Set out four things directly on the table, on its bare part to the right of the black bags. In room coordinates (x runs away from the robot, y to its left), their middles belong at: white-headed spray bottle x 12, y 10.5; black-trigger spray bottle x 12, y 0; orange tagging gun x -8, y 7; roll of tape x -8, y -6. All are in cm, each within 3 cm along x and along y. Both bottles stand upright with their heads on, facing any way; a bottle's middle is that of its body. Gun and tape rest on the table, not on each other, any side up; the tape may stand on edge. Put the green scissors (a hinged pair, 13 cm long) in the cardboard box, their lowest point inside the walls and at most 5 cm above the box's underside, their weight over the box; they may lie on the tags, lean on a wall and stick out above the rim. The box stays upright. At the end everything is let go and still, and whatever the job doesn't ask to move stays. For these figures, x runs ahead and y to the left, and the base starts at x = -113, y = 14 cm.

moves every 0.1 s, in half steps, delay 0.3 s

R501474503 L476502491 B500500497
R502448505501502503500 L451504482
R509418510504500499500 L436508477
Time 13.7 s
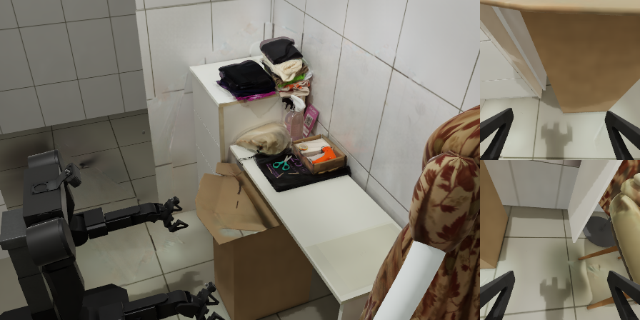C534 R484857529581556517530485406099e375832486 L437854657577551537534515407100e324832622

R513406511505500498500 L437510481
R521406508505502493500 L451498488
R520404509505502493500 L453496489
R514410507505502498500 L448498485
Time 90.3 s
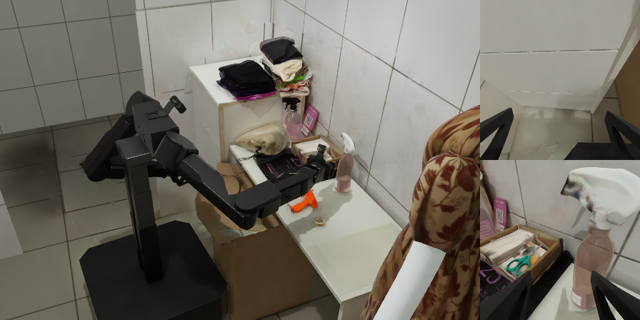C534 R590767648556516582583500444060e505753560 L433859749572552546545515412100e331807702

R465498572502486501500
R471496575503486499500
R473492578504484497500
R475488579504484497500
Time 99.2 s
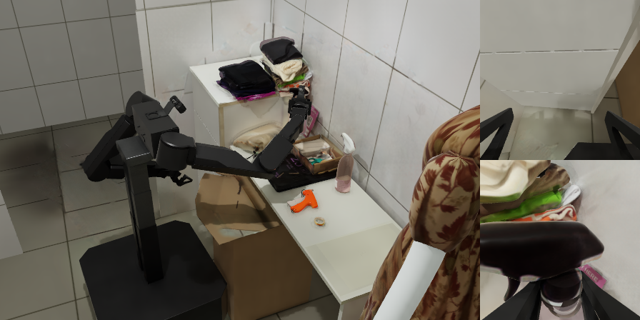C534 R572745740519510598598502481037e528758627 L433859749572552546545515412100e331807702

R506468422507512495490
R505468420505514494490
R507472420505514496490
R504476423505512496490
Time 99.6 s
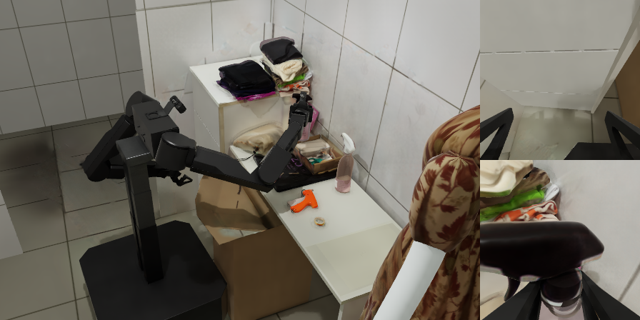C534 R574746726529510595596502471037e526763614 L433859749572552546545515412100e331807702

R506476422505514496490e482518443
R505474420505514496490e481516445
R506472422505514496490
R509474421503514495490
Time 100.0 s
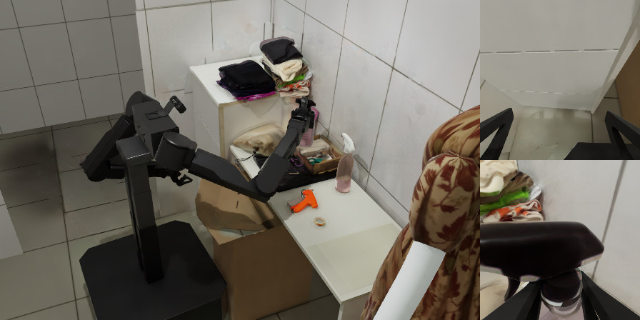C534 R577746711539510592592502461037e524766602 L433859749572552546545515412100e331807702

R510472420504514493490
R508476419505516496490
R508478419505516496490
R504476423503514495490
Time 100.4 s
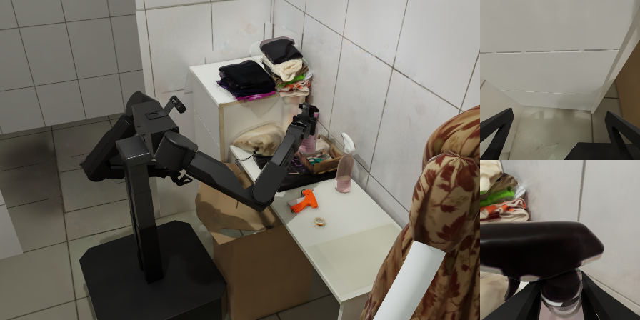C534 R579746697547510587588501452037e520768592 L433859749572552546545515412100e331807702

R506474422505514496490
R507474420505514496490e473502452
R510478420503514495490e472504454
R512482421503516495490
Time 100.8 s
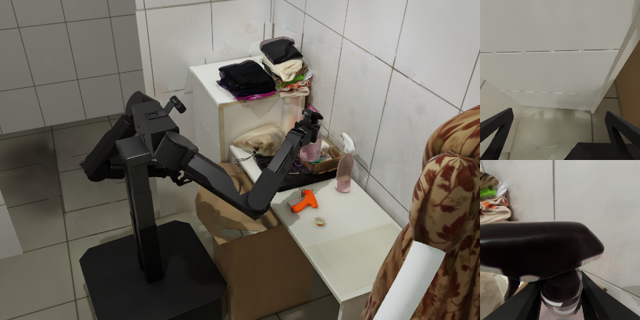C534 R581746682557509582582501443037e515769582 L433859749572552546545515412100e331807702

R515482418503518495490
R517484419503516495490
R518486422503514495490
R520492422502512496490
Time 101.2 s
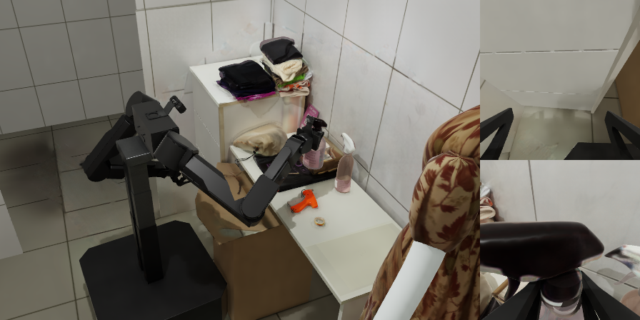C534 R584747668565509576576502435037e510769573 L433859749572552546545515412100e331807702

R522496422502512496490
R531498419502516496490
R534504416501516498490
R534504421502514496490
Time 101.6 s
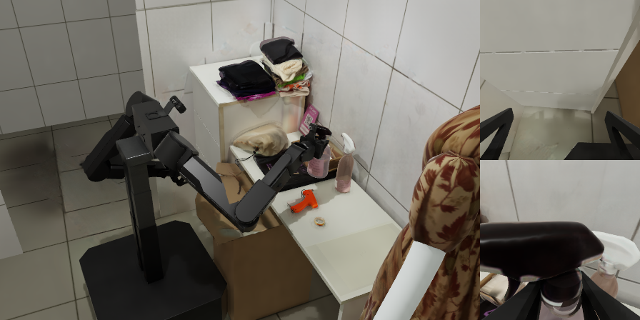C534 R587748655570508571571501429037e505768565 L433859749572552546545515412100e331807702

R535504419502516496490e478498477
R542506423501516498490e486502488
R548506428502516496490
R561506439502514496490
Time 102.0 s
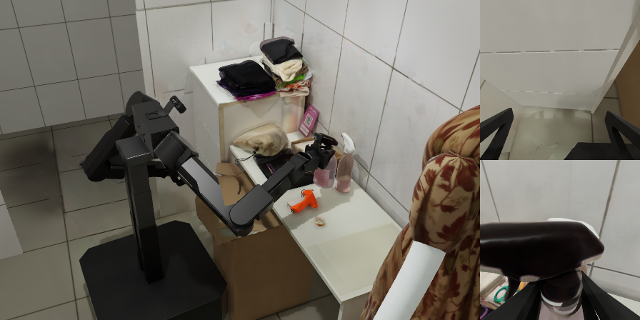C534 R592753642576508565565501424037e501767560 L433859749572552546545515412100e331807702

R566506451502508496490
R576504465504506497490
R580494480504506497490
R551482488505504496490
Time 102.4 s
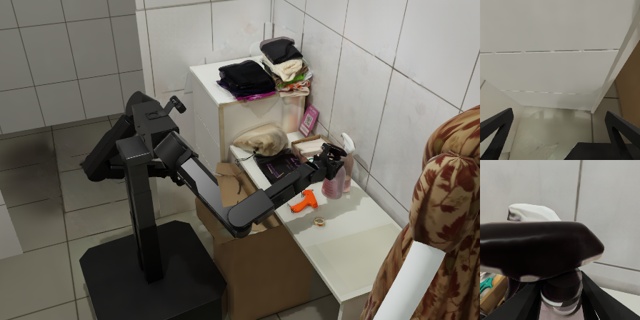C534 R601759632580509560560500420037e500768560 L433859749572552546545515412100e331807702

R545482487505504496490
R545486492503502495490
R553484489505506496490
R533482492504504497490
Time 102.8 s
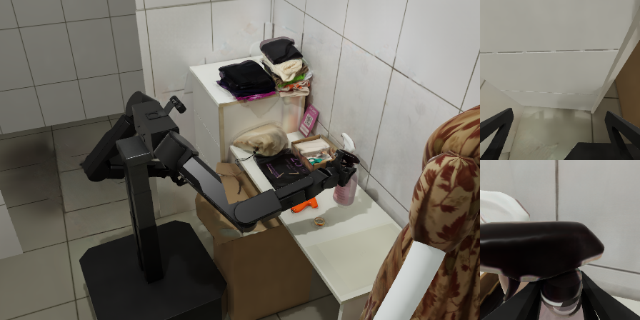C534 R611763629580510559559502419037e505768565 L433859749572552546545515412100e331807702

R521484495505502496490
R516484499504502493490
R515486501503502495490
R512488502
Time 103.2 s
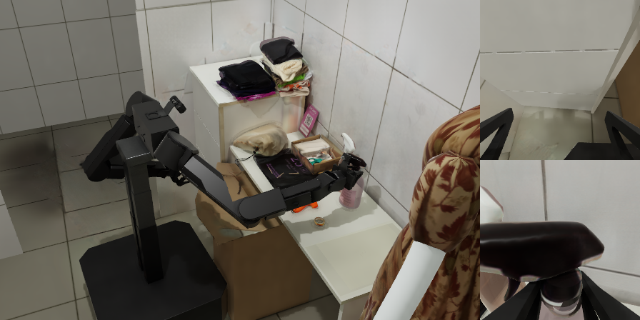C534 R618766628581510558558501419037e509768570 L433859749572552546545515412100e331807702

R512492502
R512498502
R512502502
R511508501
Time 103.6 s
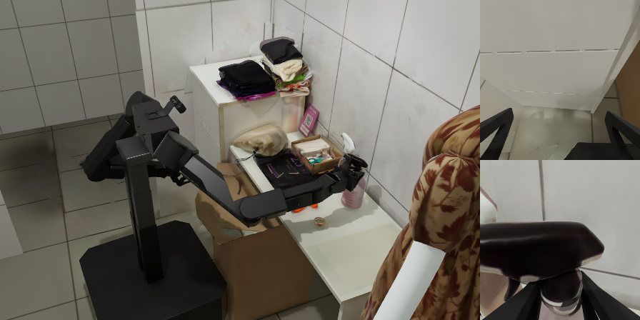C534 R620767628581508558558501419037e510768571 L433859749572552546545515412100e331807702

R509506500
R506508501
R506506501
R505506503
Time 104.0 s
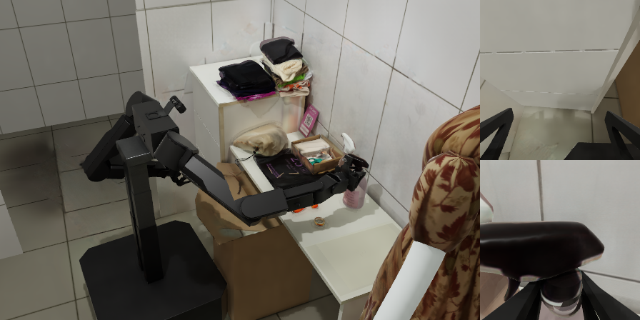C534 R621767628581506558558501419037e511768572 L433859749572552546545515412100e331807702

R506506501
R505506503
R504506500
R502506501
R502506501
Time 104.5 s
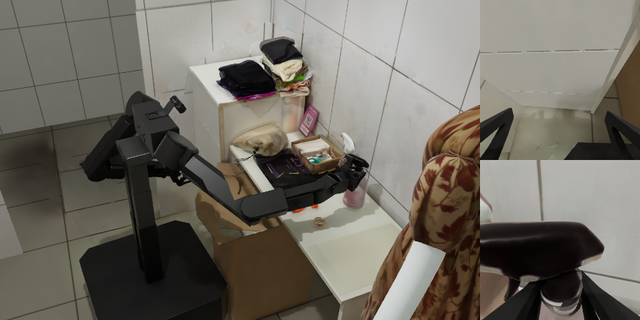C534 R621767629581506558558501419037e511768573 L433859749572552546545515412100e331807702

hold
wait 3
R500502500499500502514
R500502500499500502511
R500502500500500500508
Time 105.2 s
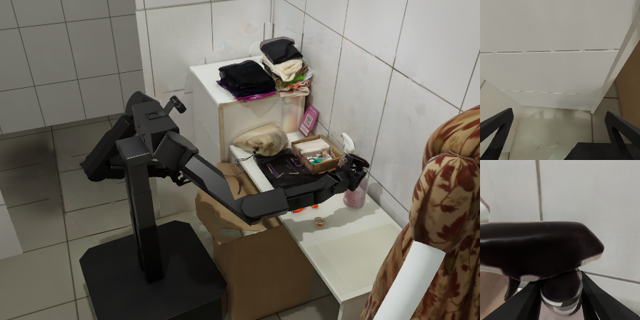C534 R622767629581506558558501419037e511768573 L433859749572552546545515412100e331807702

R500494496
R499494493
R498494495
R481492481
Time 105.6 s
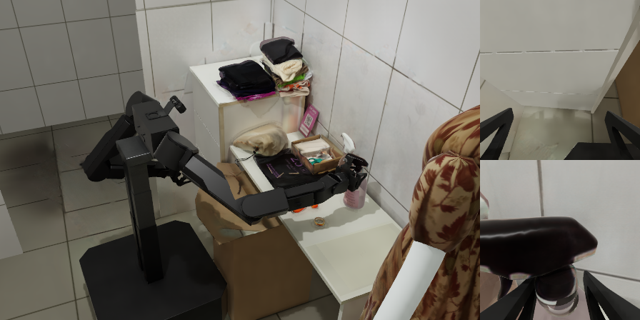C534 R622768630581507558558501419047e511768573 L433859749572552546545515412100e331807702

R459490470
R443492457
R441480458
R445474467
R450470479
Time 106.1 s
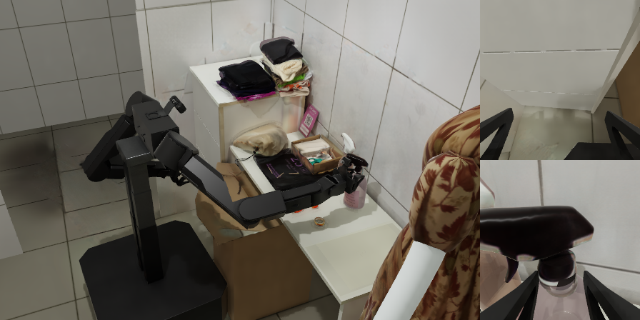C534 R618770626581507558558502418047e508769569 L433859749572552546545515412100e330807701

R460468486
R473476495
R478478495
R479478493
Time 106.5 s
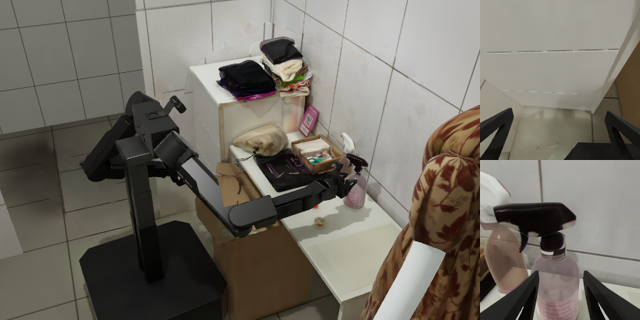C534 R610769619582508557557501418047e500768560 L433859749572552546545515412100e330807702

R478478491
R481476493
R482478495
R482480495
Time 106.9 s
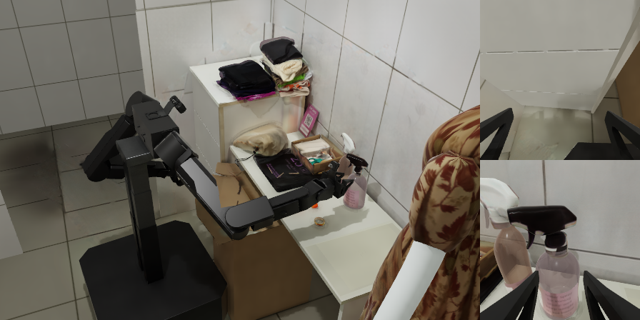C534 R606767617582508557558501418047e497766556 L433859749572552546545515412100e330807702

R481478493
R482480495
R487482500
R492484503
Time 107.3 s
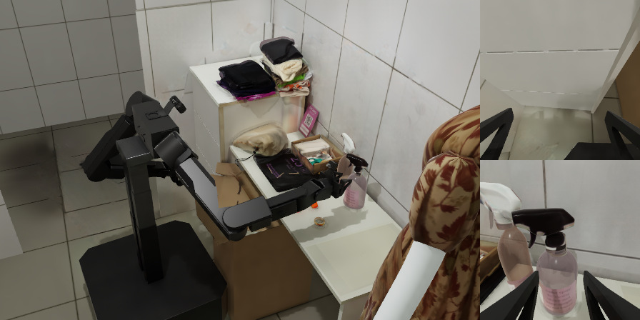C534 R603765615582508557558501418047e495764554 L433859749572552546545515412100e330807702

R494486503e497504501
R494486503e497504501
R495490504
R496500507
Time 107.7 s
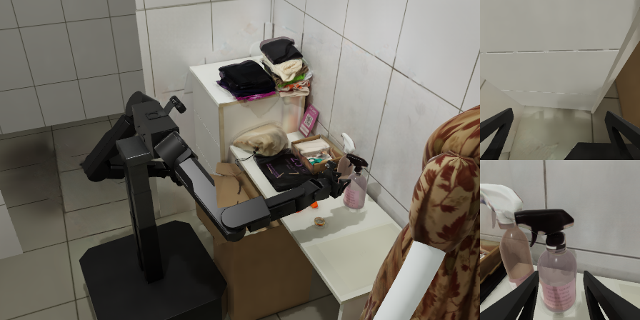C534 R602764614582508557557501418047e494764553 L433859749572552546545515412100e330807702

hold
hold
hold
hold
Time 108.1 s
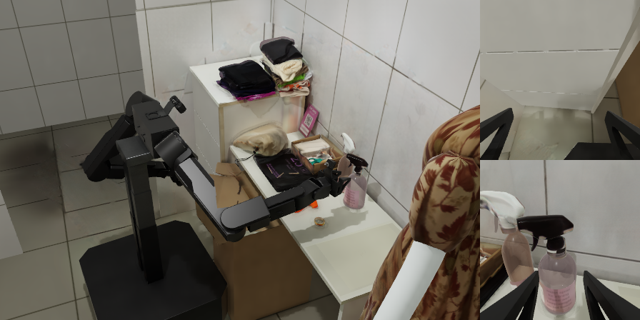C534 R602763614582506558558501418047e494764552 L433859749572552546545515412100e330807702

hold
R478500516498498504500
R458504530495498506500
R439500545493492505493
R433488542493492505493
R436486537493494505493
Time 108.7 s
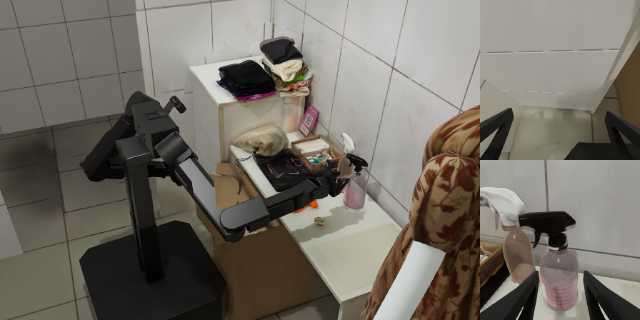C534 R601764615582508557557501418047e493764552 L433859749572552546545515412100e330807702

R435490543493494505500
R435494543493494505494
R433494546493492505500
R435494543493492505495e488494492
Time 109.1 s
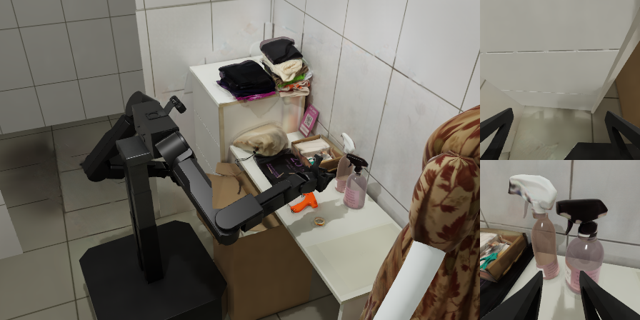C534 R588766624579516559560502420038e489762548 L433859749572552546545515412100e330807702

R434494545494492503500e491498495
R437496544495494504494
R437500548493492505500
R437500548493492505494
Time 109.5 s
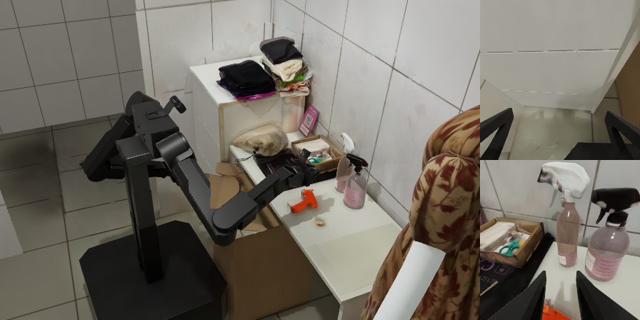C534 R576767632576524561562501422031e487760546 L433859749572552546545515412100e330807702

R438504551493494505500
R437502555493492505495
R437496560497490505500
R442488556497494501500
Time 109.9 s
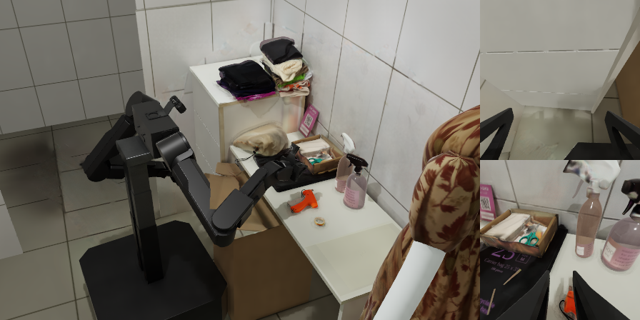C534 R564768639573531560563501423023e487761546 L433859749572552546545515412100e330807702

R444492556496494500500
R441494562496492503500
R443494558498492504500e532540543
R445494559498492504494e533542549
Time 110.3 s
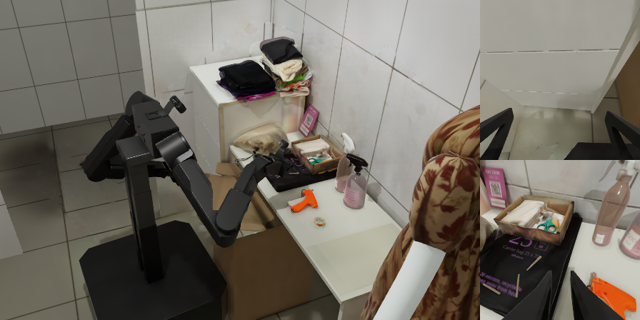C534 R553772648570539560565500424019e490766550 L433859749572552546545515412100e330807702

R446496560498494504494
R446494560497494501495
R446496560496492503500
R445500562495492504500
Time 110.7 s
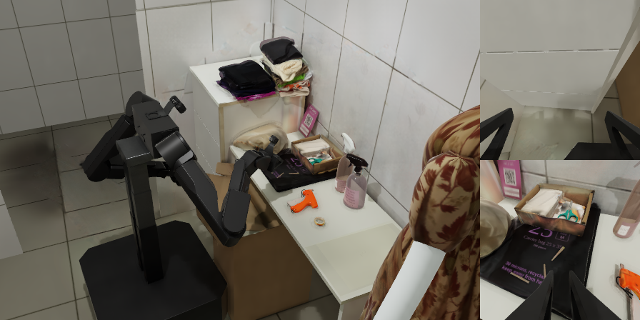C534 R543774657567544560566501425016e494773557 L433859749572552546545515412100e330807702

R449498559496494503500
R447500563498492504500e537528580
R449502559496492503500e536524582
R449502559495494504500
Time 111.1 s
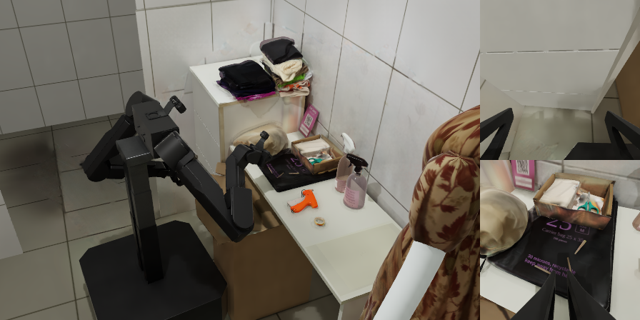C534 R532777668564551558567500426012e503780571 L433859749572552546545515412100e330807702

R450500557496494503500
R450500562496492503495
R452504558495494504495e575422595
R455502560495494504500e615316621
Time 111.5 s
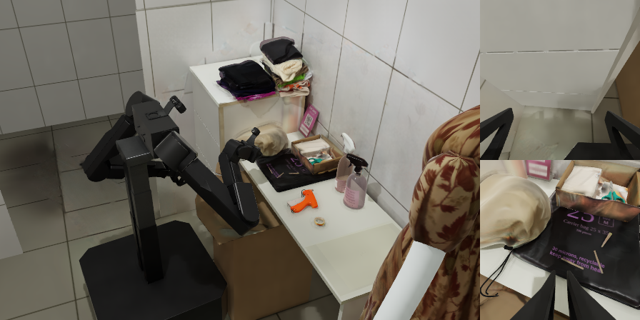C534 R522780678560556557569500427012e510785587 L433859749572552546545515412100e330807702

R462494552488494494500
R462542552487494495496e548386633
R466544539485492503500e520440592 L496496500497498505500e512498499
R505486516494496490500 L506474501e512494499
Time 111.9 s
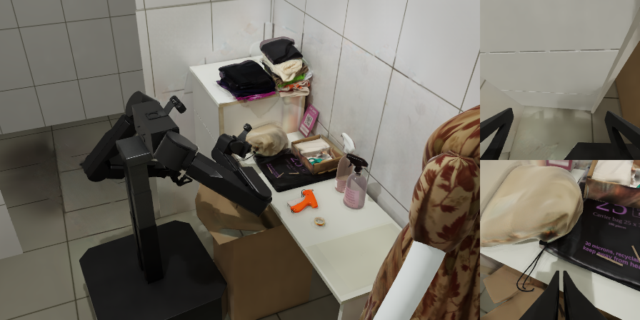C534 R511782689555559559570505429004e521774606 L433859749573551546545515412100e330807702

R518482496498504495500 L504486500e513492500
R516480495498506495500 L503490499e513486500
R518474496500506496500 L504492497e515480501
R513464493e504452493 L496494498e507474499
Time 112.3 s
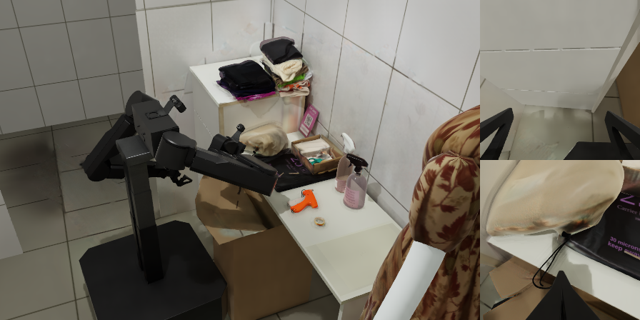C534 R504788696551563558574502433000e526763622 L432860749572552546546515412100e331806702

R493500517495502502500e493488521 L505478498e519482503
R493504517e492494520 L505478498e520482501
R494498511e493488514 L506476497
R507470499e499468497 L505482498e517482502
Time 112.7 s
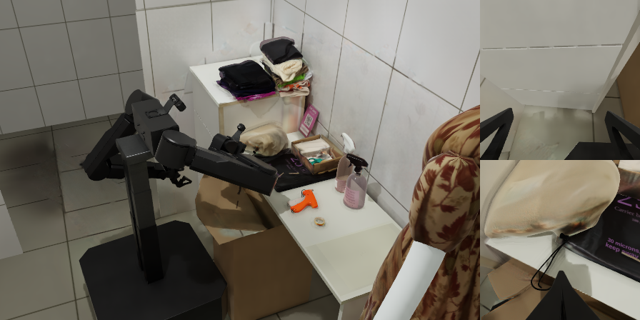C534 R505787696553562558573502432000e526763622 L432862749572552547546515412100e331805702

R511468497e499466493 L506486501e516480504
R511458497e507450499 L505486498
R501494521e494486524 L506484497
R502492522e494486524 L504484497e511482501
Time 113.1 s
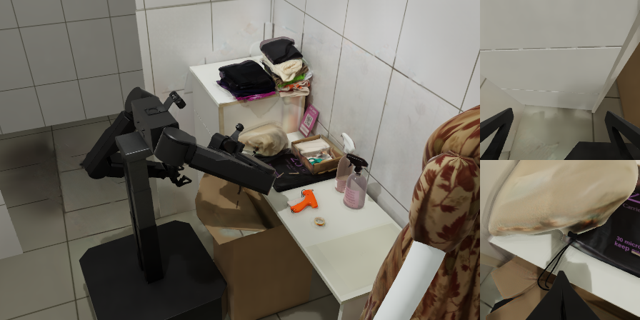C534 R503789698551564557573502432000e525764625 L432861749572552547546515412100e332803702

R498492512e494484515 L504482500
R507480499 L505486498
R496502521e492492525 L503492499e511484501
R498494521e496484525 L503488499
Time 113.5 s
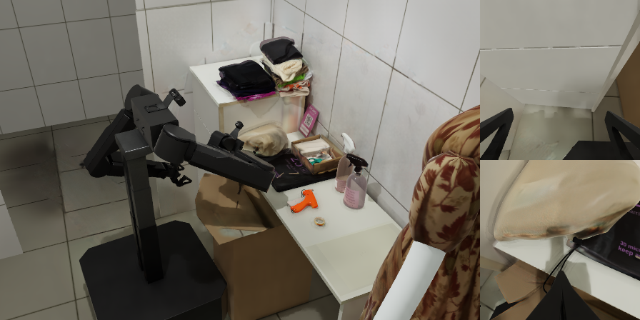C534 R503787701552564557573502432000e524763628 L432860749572552547546515412100e333801702

R492506532e491496534 L503486499
R499506533e489508526 L503488499
R500516538 L504492500
R501516523 L504494500
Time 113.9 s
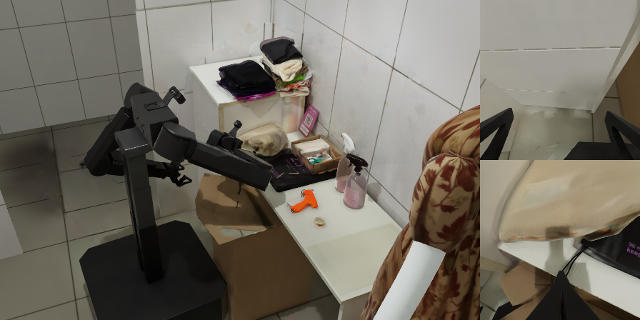C534 R501788704552564557573502432000e523764630 L432860749572552547546515412100e334799702

R505514516e480546490 L504494500
R509510518e474554484 L504494500
R506518514500506504500 L504494500
R505510516 L504494500
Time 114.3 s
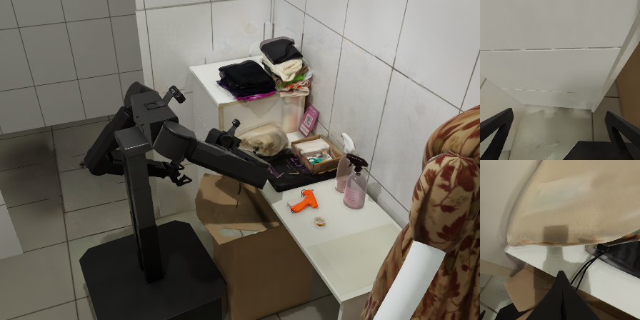C534 R499790710552564557573501432000e521765636 L432860749571552546546515412100e334799702

R508502515e483528498 L504494500
R506508514e476538494 L504494502
R505514512 L504494502
R506508514 L504494502
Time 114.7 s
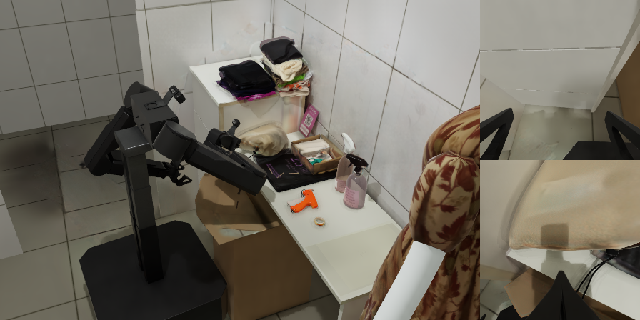C534 R499792713552564557573501432000e517774634 L432860749571552547546515412100e334799702

R508498511 L502494501
R507500504e493510496 L502496501
R509500500e495508493
R507504499
